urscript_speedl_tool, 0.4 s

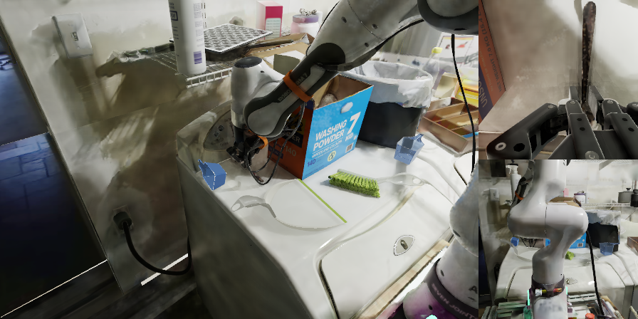R 22 538 742, 1 99 16, -83 10 -55, 14. Camera 559, 0 58 82, 100 0 0

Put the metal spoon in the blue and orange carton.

speedl(in_tool([0.017, 0.000, -0.100, 0.00, 0.00, -0.01]), a=5)
rq_move(255)
